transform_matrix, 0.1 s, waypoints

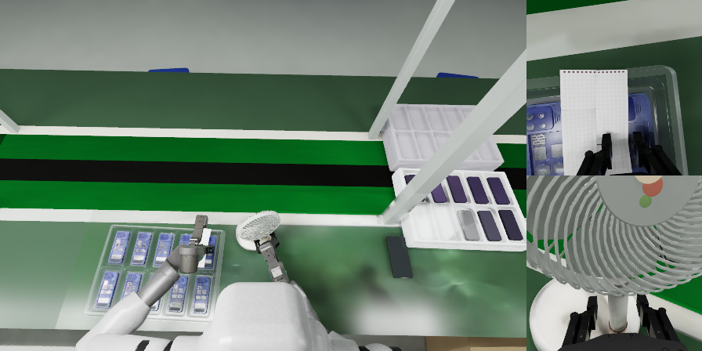R 418 13 81, 92 33 -21, 37 -90 23, 44. L 375 244 30, 43 -3 -90, -5 -100 1, 24. Camera 39 18 1214, 49 0 -87, 2 -100 1
right matrix: 0.111 0.373 0.921 0.418 0.294 -0.898 0.328 0.013 0.949 0.234 -0.209 0.081; gripper: 0.044
left matrix: 0.903 -0.054 0.425 0.375 -0.046 -0.998 -0.029 0.244 0.426 0.007 -0.905 0.030; gripper: 0.024

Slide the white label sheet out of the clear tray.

right matrix: 0.126 0.378 0.917 0.418 0.296 -0.897 0.329 0.013 0.947 0.230 -0.225 0.081; gripper: 0.000
left matrix: 0.905 -0.064 0.421 0.375 -0.057 -0.998 -0.029 0.244 0.422 0.003 -0.906 0.030; gripper: 0.000
